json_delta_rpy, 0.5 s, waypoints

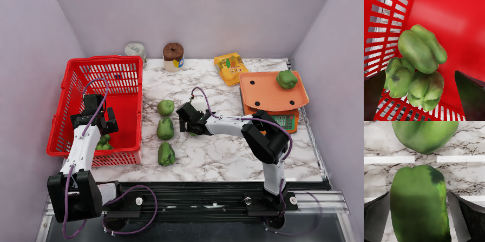R 342 -14 26, 65 1 -76, 3 -100 1, 87. L 258 396 124, 44 39 -81, 40 -89 -22, 103. Camera -159 45 959, 49 0 -87, 0 -100 0

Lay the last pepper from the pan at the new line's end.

{"right": {"position": {"x": -37.2, "y": -14.5, "z": 69.7}, "rotation": {"roll": -3.0, "pitch": 2.6, "yaw": -0.1}, "grip": 0.84}, "left": {"position": {"x": 0.0, "y": -0.1, "z": 0.2}, "rotation": {"roll": 0.0, "pitch": -0.1, "yaw": 0.0}, "grip": 1.00}}
